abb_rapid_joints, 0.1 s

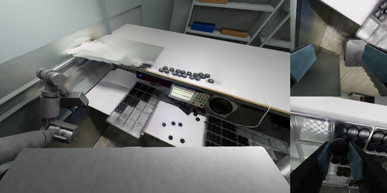R joints 109 -77 135 104 -7 -127 -33, 115 -666 83, -1 0 -100, 31 95 -1, 28. L joints -121 -89 106 -109 -15 139 -25, 402 408 203, -1 -1 -100, 1 -100 1, 82. Torso joints 89. Base. Camera 74 -1 753, 62 -1 -79, -1 -100 0
T_ROB_R: MoveAbsJ [109.4,-77.3,135.3,104.2,-7.1,-126.8,-32.8], vmax, fine, tool0;
T_ROB_R: g_MoveTo 28.2;
T_ROB_L: MoveAbsJ [-121.4,-88.8,105.8,-109.1,-14.9,138.6,-24.9], vmax, fine, tool0;
T_ROB_L: g_MoveTo 82.0;
Set_torso [89.0];
Set_base [0.0,0.0,0.0];

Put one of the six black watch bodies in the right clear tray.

T_ROB_R: MoveAbsJ [110.7,-74.1,140.3,98.8,-8.0,-123.4,-30.5], vmax, fine, tool0;
T_ROB_R: g_MoveTo 23.1;
